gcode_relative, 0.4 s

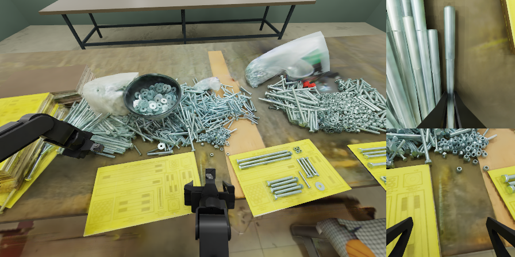R 435 -249 54, 76 -3 -64, -2 -100 2, 99. L 579 217 15, 14 -5 -99, -96 24 -15, 8. Camera 287 -205 557, 60 1 -80, 0 -100 -1

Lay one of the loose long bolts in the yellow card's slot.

T2 G91 G1 X-8.3 Y-2.4 Z0.1 A-0.1 B0.3 C-2.7 S0.0
